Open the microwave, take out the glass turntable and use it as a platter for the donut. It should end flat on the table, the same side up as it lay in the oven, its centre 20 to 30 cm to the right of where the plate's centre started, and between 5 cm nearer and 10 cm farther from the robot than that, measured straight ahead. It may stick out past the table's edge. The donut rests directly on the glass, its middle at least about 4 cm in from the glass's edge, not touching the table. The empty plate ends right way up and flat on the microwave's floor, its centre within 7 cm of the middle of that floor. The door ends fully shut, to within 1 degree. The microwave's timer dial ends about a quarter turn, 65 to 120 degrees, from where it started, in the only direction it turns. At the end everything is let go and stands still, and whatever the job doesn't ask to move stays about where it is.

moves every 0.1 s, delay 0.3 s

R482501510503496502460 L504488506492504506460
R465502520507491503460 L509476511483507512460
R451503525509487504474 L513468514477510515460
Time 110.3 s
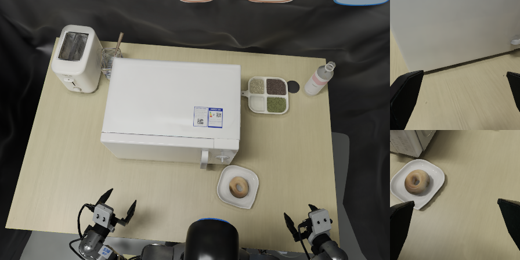C571 R589736266470560574594506533082e580737204 L450741279541529586591497458082e459750214

R448504525508486504493 L513471512475508513460
R446504525508485504500e496506506 L511471512475507512464e458422535
R444504525508484505500 L510470513475506511481e476417535
R442502526510484506500 L511471514477506509500
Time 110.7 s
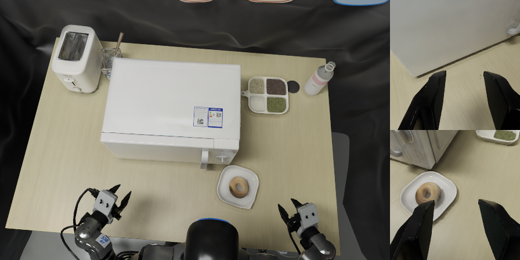C571 R578737272462552576591506541043e578741208 L453732283543552574585504448028e444737220

R443501527510484506500 L511470518482505508500
R442501526510484506500 L515475521488505505500
R444502526509485506500 L519477524492506502500
R447503525509486505500 L525483527499507497500
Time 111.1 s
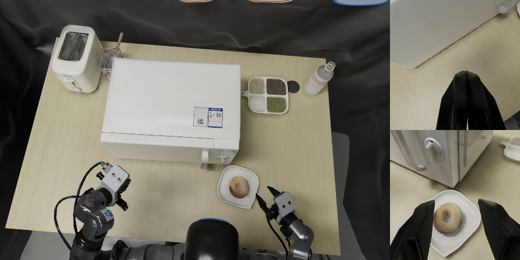C571 R561739282448543574583505555042e576744212 L459723288538579548578501437000e435709233

R447503525510486505500 L528487531503507494500
R446503525510486504500 L535491535510508488500
R446502525510486504500 L540489539516508485500
R463501515507490503500 L543489540519508483500
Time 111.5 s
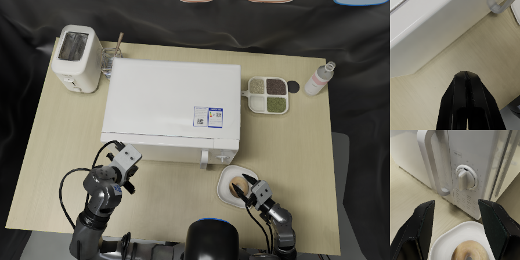C571 R542740292433531568572504569042e572748220 L466718296537586535572497431000e440693242

R482500505504495501500 L544486541520508483500
R493497500502498501500 L530485528515505488500
R495495499 L514483516511502493500
R495495499 L504483507507500496500
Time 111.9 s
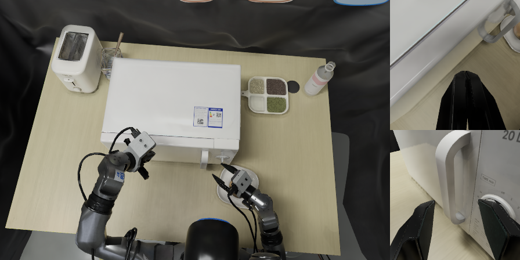C571 R527741299424522561563501578042e568750228 L479720308551576540565496424000e444690247

R495494499502498501500 L502487505505500498500
R496495499 L501487504504500498500
R497495499 L501487504505500498500
R499497499 L500490503504500499500
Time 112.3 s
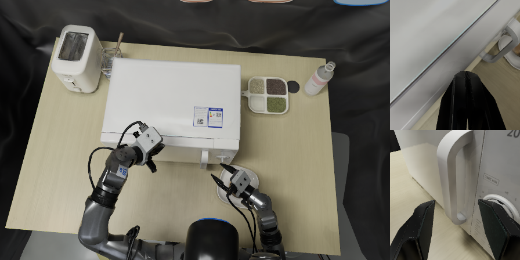C571 R526742299424522561562501578042e568750228 L484718313557570543562498421000e445690249

L500494502
L500498501
hold
hold
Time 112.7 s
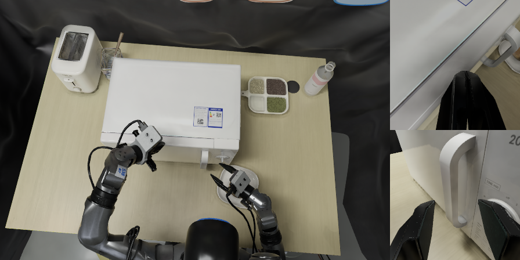C571 R526741299423521560562500579042e568750228 L484716313559567545562500421000e445690249

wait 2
R492501505
R484503510
R479507513
R480510514
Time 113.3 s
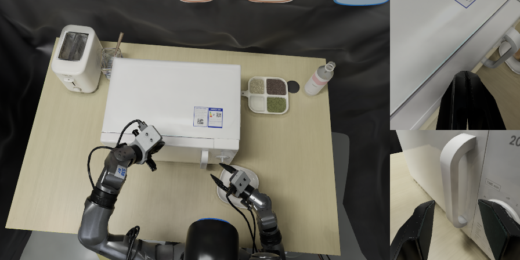C571 R525740299423520560561499579042e567750229 L484715314559567546562500421000e445690249

R479509514
R479508514
R487507508
R494505504
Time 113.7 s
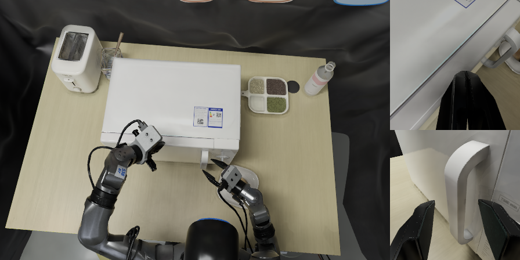C571 R518741303422520560561500579042e564751233 L485715314559567546562500421000e445690249

R499503501500501498460
R500503501500501498460
R500502500500500499472
R499502499500500499479
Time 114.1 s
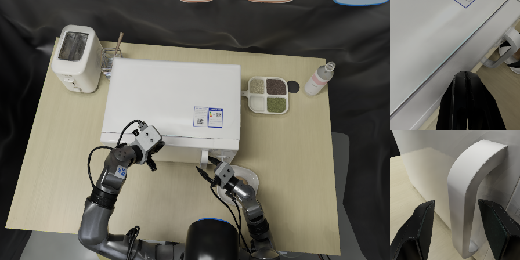C571 R514742306422520560561500579035e561751236 L485715314559567546562500421000e445690249

R498502500500500499479
R499502500500500499479
R495502484500497500490
R490502468500494500490
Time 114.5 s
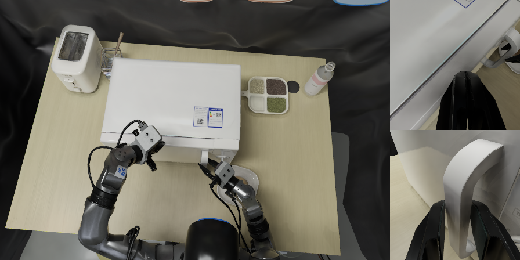C571 R514742306423521561562499579022e561751236 L485715314559567546562500421000e445690249

R484501456499492500490
R482500455499492500490
R480500456499492500490 L500507501498500502500
R479499456500492500490 L499515501496500504500
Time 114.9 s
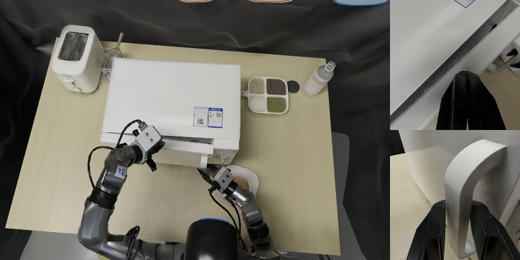C571 R513742300422520559560498580020e562751232 L485715314559567546562500421000e445690249

R486499472500495500524 L499521502495500506500
R493498486500498501526 L497523503495499507500
R514496488501500500520 L497522503495499508500
R531493479 L496522503495499507500
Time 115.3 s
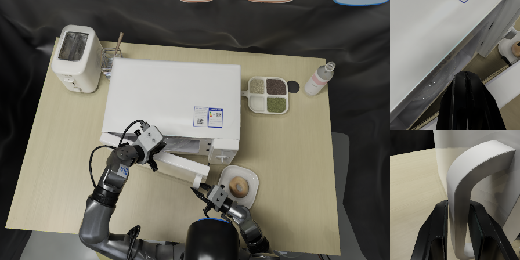C571 R506743285416521551552499586019e563752223 L485718313558569543561499420000e446690250

R542488473 L497511503498499505500
R542482473502500503500 L498501503
R527485484502500502500 L493495485501499501500
R509484493503499504500e526479495 L486497467500498500500
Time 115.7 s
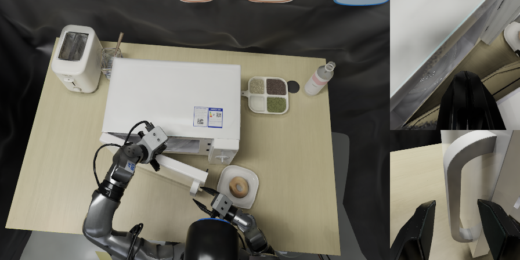C571 R512743279416523550551500586041e567749216 L485727314551577538561499421000e446692252

R499486500503501505500 L479499455500497500500
R499493499501501503500 L477506450497498501500
R499496498 L474507453497499502500
R499497497 L470506457497499502500
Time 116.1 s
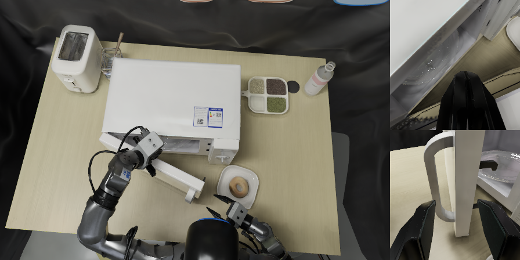C571 R521740274416523549550499586041e579740209 L481725309550576542563502422000e442695247

R499497498 L463505463498498503500
R499497498 L459505467497497503500
R499497499e507495502 L456505473498497503500
R499497499e508494503 L456504478498498503500
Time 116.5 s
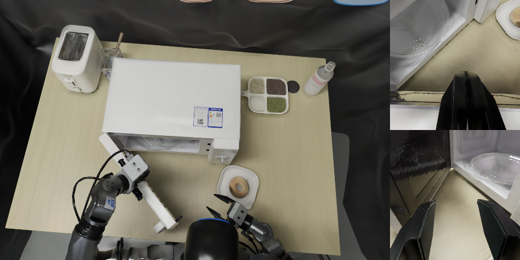C571 R521740274416521550551500586041e579740209 L471725292551575543565500424000e436701232

R498497499 L460503485499498503500
R499497500 L464502490499498502500
L469502493
L471503494498498501500
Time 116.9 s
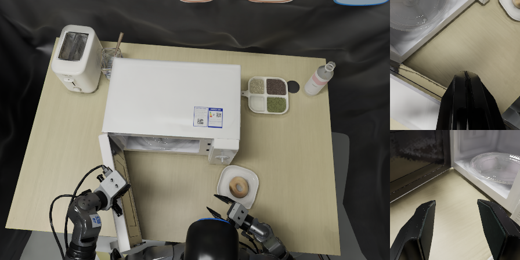C571 R521739273416522550551500586041e581739209 L457726283549576543567499426000e435706221

L480504496498498501500
Re506495502 L489504497498498501500e501493496
Re505496502 L496504498e501493496
L498502499
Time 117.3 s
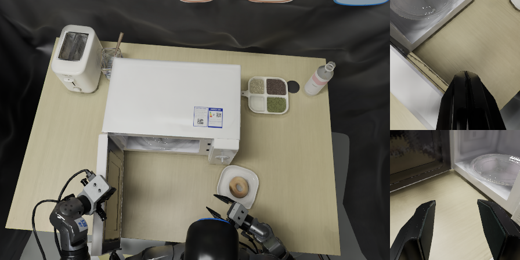C571 R521739274416521550551500586041e581738209 L447725281548575545568501426000e435706218

hold
L499502499
L499502498
hold
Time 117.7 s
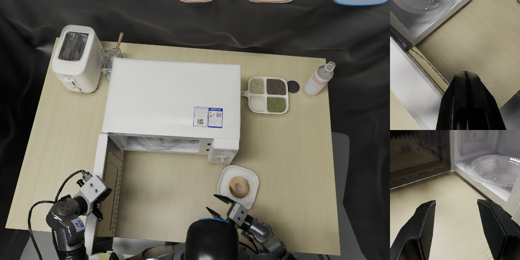C571 R521739273416520550551499586041e582738210 L445726281546577545568501427000e436705217

hold
hold
hold
R500504502507497495494 L515487489511502501520
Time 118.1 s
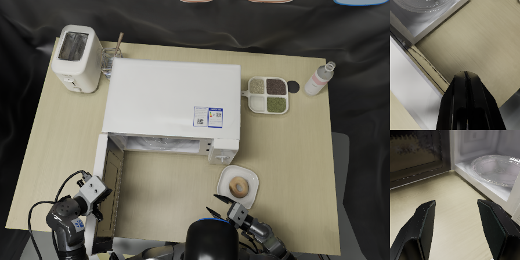C571 R521739273416520550551499586041e582738210 L445726280546577544569500427000e436705216

R499507505514495491494 L529474477522505502520
R500513509518494487500 L539474475529510505514
R501517510518495486500 L541483481528513509500
R502517509518495486500 L536497491527514513500e516531478
R502517509519495485500 L532506497526515516500e517532483
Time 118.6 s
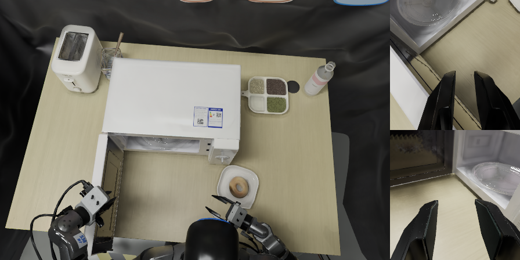C571 R519738273414518548546488588036e582738211 L450720275546568557568514428019e438710209

R502516509519494485500 L531512502525515517500
R501517509518494485500 L530515504525515518500
R502517509518494485500 L527520509521513518500
R502517509518494485500 L525523513519511518500
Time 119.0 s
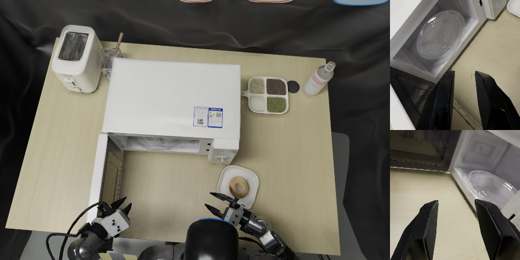C571 R518740275413519545536461585035e583739214 L462717271547552572553549430020e444722201

R502517509519494485500 L522529520515509518500
R502517509518494485500 L520532525512507518500
R502517510518495486500 L518538533508505518500
R502516510519495486500 L516541538507503517500
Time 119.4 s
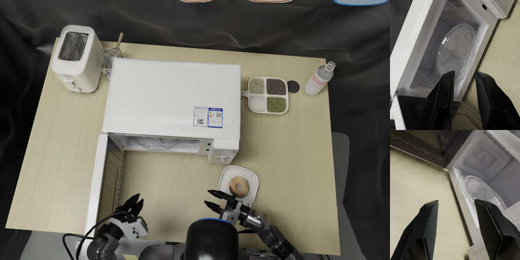C571 R516742276412521542521437575035e583739218 L470722274546540580533576444020e451736202

R502516510519495486500 L513545543504500516500
R502515510519495486500 L511549545502498516500
R502516511518495486500 L510550546501497516500
R502516511518495486500 L509551545500497517500
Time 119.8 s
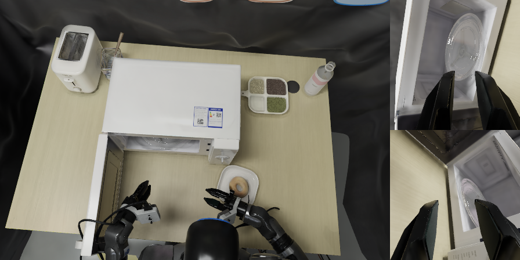C571 R515745277412524540505419559035e583740223 L474734287539539584515587453020e452741208

R502516511519495486500 L509550545500497517500
R503515511519495486500 L509549545501497517500e516517538
R503515512519495486500 L508532528500499511500e513511524
R503514512519495486500 L508516510500501506500
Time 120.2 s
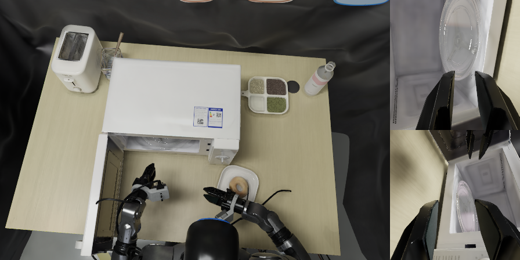C571 R513748278412527539488408537035e583740227 L475751304527543586501590455020e452747220

R503512510512497490500 L508502501501503503500
R504508508505500495500 L508496501502503501500
R504505507 L507495501502503501500
R504504507 L508494501502503501500
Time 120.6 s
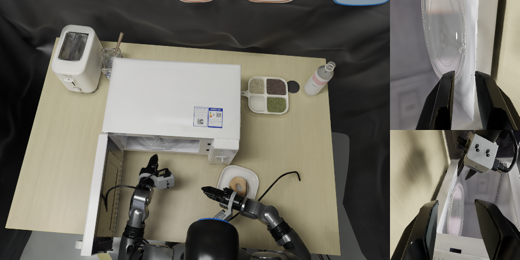C571 R512752279412530538473405513035e582740231 L475763313518546587493589454020e455751228

R504504507 L507494501502502500500
R505504507500503498500 L504496501
R504502506 L502498500
R503501504
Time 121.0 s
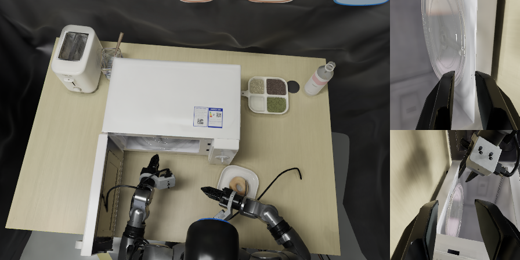C571 R512753279413531537471405511035e582740231 L476763313519546587491589455020e455751228

R502500503
R501500502
hold
hold
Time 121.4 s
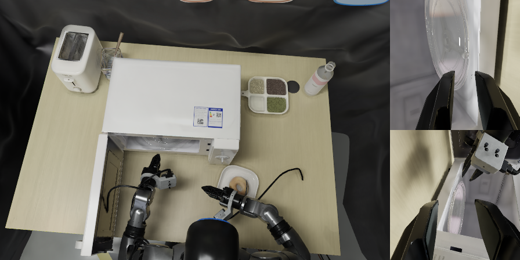C571 R512754280414532538470405511035e582740231 L477762313520545587491589456020e455751228

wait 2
L503506509503500499500
L507512518507500498500
L506516521506500499500
L506516518504500500500
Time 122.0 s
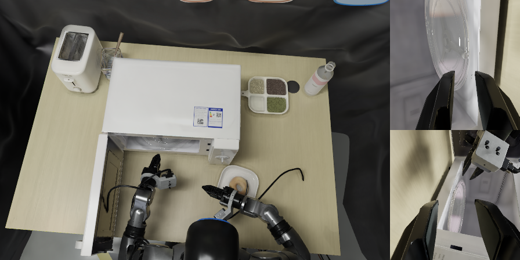C571 R513754281414532539469405511035e582740231 L477762314520544587491590456020e456751229

L504511515
L503509513
L502508507
L501509503
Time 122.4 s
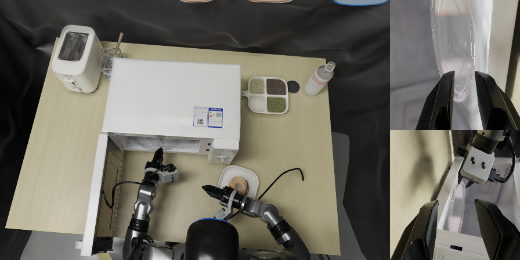C571 R513754281414532539469405511035e582740231 L479765321520537591493593463020e458752233

L501509501
L501507502
L502504506
L503502510
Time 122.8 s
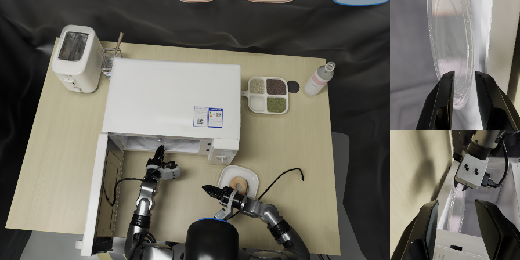C571 R513754281414532539469405511035e582740231 L480767323520537591493593463020e459753236

L503501512
L503502511
L502502509
L502502507
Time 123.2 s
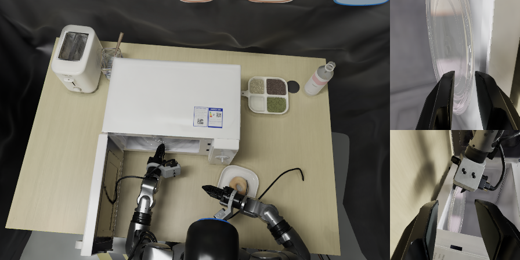C571 R513754281414532539469405511035e582740231 L480768326520537591493593464020e460753238

L502501506
L502501505
L502501503
L501501502
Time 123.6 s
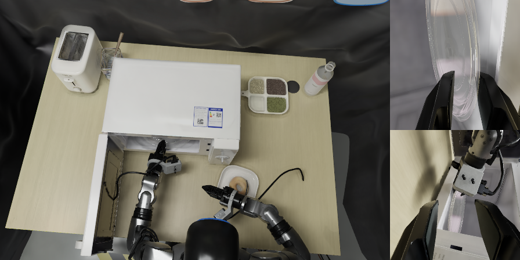C571 R513754281414532539469405511035e582740231 L481768329520537591492593463020e461752241

hold
hold
hold
hold
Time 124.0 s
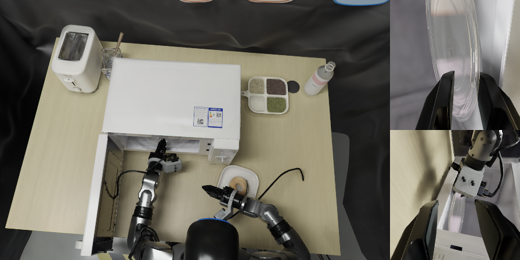C571 R513754281414532539469405511035e582740231 L481768330519537591492593464020e461752242

hold
hold
L501501500500501500480
L501501500500501500480
L501496501502500500493
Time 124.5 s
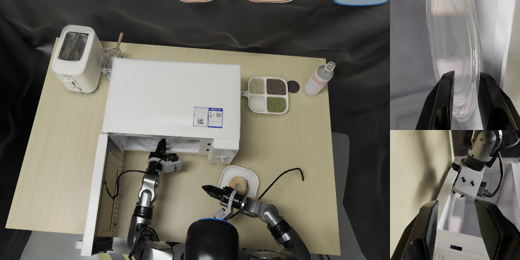C571 R513754281414532539469405511035e582740231 L481768330520537591492593464020e461752242

L500495501501500500495
L500495502501500500495
L501495501501500499495
L500496501
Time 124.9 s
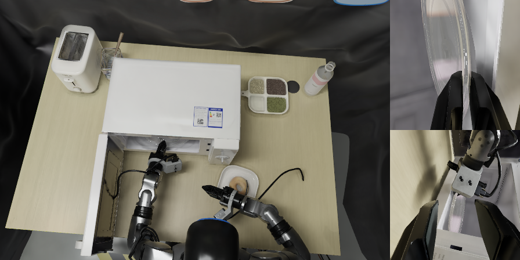C571 R513754281414532539469405511035e582740231 L481770330520539590491592462006e461752242

L500496502
L500490500504500499495
L499483498507500498495
L497480492507500498496
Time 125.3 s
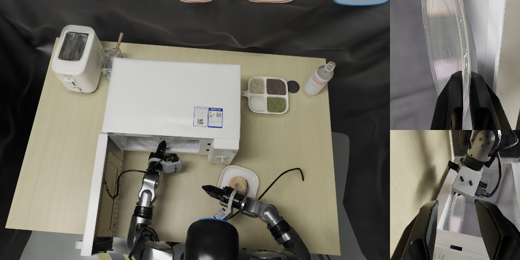C571 R513754281414532539469405511035e582740231 L481770330520539590491592462005e461752242

L494479488507501498496
L491476482507501499496
L488475479508501499496
L490476473507502499496
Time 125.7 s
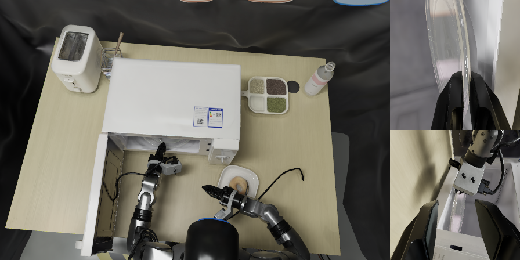C571 R513754281414532539469405511035e582740231 L481768327520538590492593463005e460752239

L492478469507503498496
L494481464507503498496
L496482462507503499496
L496482461508503499496
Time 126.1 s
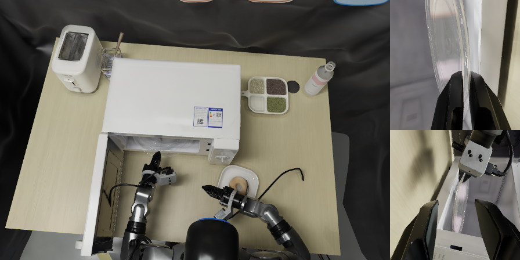C571 R513754281414532539469405511035e582740231 L477766317521538590492593463005e456751229

L497482461508504499496
L498483462508504498496
L500484462507504498496
L502485462507505498496
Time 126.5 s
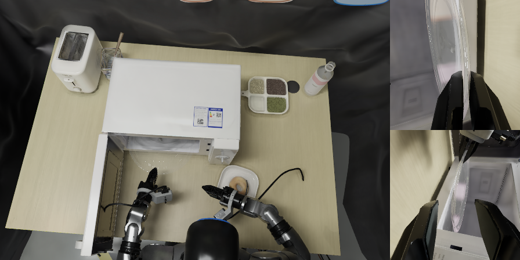C571 R513754281414532539469405511035e582740231 L475765301524538590491593463005e454746214

L504487463506505498496
L505488463506505499496
L506489462505505499496
L504490476505504499496
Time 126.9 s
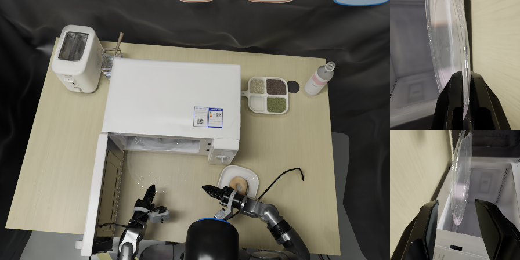C571 R513754281414532539469405511035e582740231 L474764286528536589489593465005e455737200

L504491490505502498496
L502491499505500498496
L500494499503499498496
L500495499
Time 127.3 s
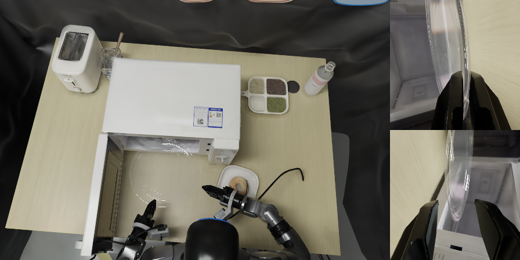C571 R513754281414532539469405511035e582740231 L476763274533535588487594468005e457729192

L500495499
L500495499
L500497500
hold
